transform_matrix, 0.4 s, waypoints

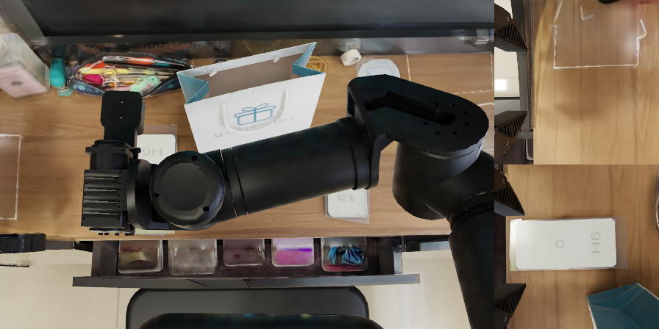R 257 149 51, 1 4 -100, 0 -100 -4, 85. L 208 357 60, 11 0 -99, 1 -100 0, 75. Camera 152 -2 855, 22 0 -98, 0 -100 0
right matrix: 1.000 -0.001 0.013 0.257 -0.002 -0.999 0.043 0.149 0.013 -0.043 -0.999 0.051; gripper: 0.085
left matrix: 0.994 0.006 0.106 0.208 0.006 -1.000 -0.001 0.357 0.105 0.002 -0.994 0.060; gripper: 0.075

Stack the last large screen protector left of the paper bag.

right matrix: 1.000 0.007 0.013 0.193 0.006 -1.000 0.026 0.125 0.013 -0.026 -1.000 0.065; gripper: 0.086
left matrix: 0.994 0.007 0.107 0.208 0.007 -1.000 -0.001 0.356 0.107 0.002 -0.994 0.060; gripper: 0.076
